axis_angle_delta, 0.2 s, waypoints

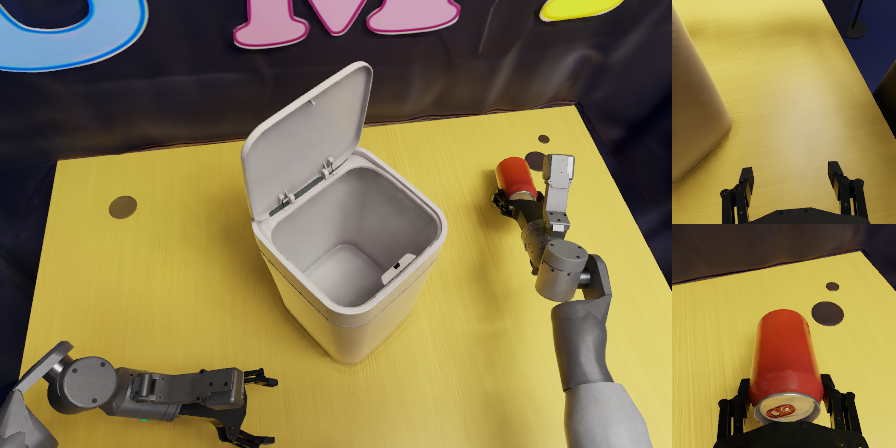R 611 -371 88, 85 -19 -50, -22 -98 1, 64. L 270 131 130, -10 -78 -61, -99 13 0, 72. Camera 122 51 891, 51 -7 -86, -13 -99 0

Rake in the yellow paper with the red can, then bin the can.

right position: -5.0 1.0 -0.8; rotation: 0.20 0.33 0.92 3.3; gripper: 5.7
left position: 0.0 0.0 0.0; rotation: 0.75 0.23 0.62 0.3; gripper: 7.2
